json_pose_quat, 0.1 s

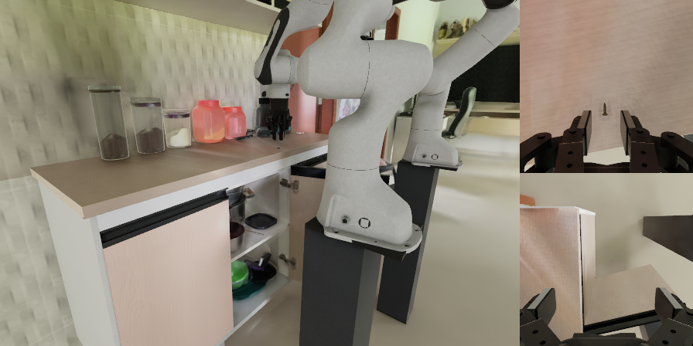R 329 -377 684, 2 1 -100, -100 0 -2, 85. L 462 35 421, 0 1 -100, -21 -98 0, 26. Camera -226 955 603, 63 -73 -29, -76 -65 0
{"right": {"position": [0.329, -0.377, 0.684], "rotation": [0.008, -0.708, 0.706, -0.003], "gripper": 0.085}, "left": {"position": [0.462, 0.035, 0.421], "rotation": [0.003, -0.994, 0.105, 0.001], "gripper": 0.026}}

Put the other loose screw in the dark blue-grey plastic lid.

{"left": {"position": [0.460, 0.037, 0.415], "rotation": [0.003, -0.995, 0.104, 0.002]}}
